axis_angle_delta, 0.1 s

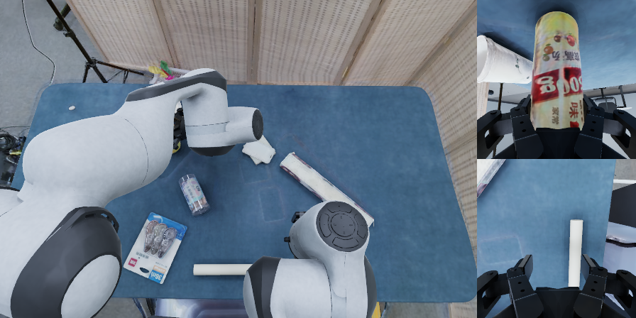R 316 -149 155, 0 0 -100, -100 -9 0, 60. L 629 232 121, 20 82 -53, -96 28 6, 54. Camera 242 -17 877, 37 3 -93, 8 -100 0

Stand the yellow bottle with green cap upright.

right position: 0.0 0.0 0.0; rotation: -0.06 -0.85 0.52 0.1; gripper: 6.0
left position: 1.3 -0.4 -0.1; rotation: 0.07 -0.99 0.13 3.5; gripper: 1.5
